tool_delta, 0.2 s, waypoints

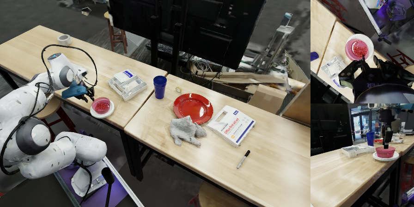R -404 863 760, 24 97 3, -97 24 -9, 39. Camera 959, 0 76 65, 100 0 0

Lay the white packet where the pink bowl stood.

R467477489511494486500
